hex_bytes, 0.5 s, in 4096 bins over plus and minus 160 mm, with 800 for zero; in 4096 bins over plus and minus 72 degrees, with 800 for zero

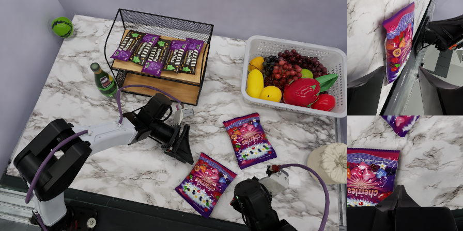R 191 715 7, 11 82 56, 84 22 -49, 0. L 37 726 108, 83 39 -39, 35 -92 -18, 54. Camera 779, -1 94 33, 100 1 0

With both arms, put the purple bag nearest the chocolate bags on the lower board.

8008018008007FD7FEFFF8037F68028018027FE5ED
